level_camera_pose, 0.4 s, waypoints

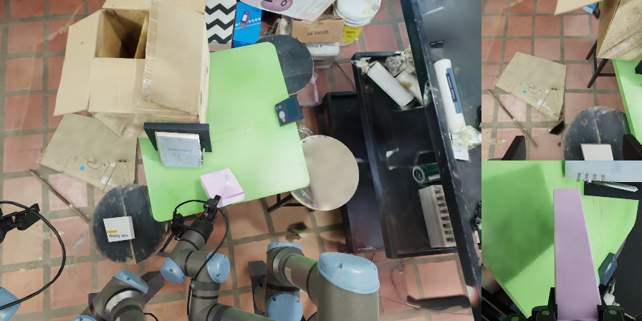R -34 1103 79, 37 59 72, 3 -78 63, 31. L -534 809 37, -6 88 47, 99 0 12, 87. Camera 1270, 5 98 21, 100 -5 0
R491776270537559572503422563031 L366702259494588547599500512087

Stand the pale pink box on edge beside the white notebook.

R486769274501582558515443581001
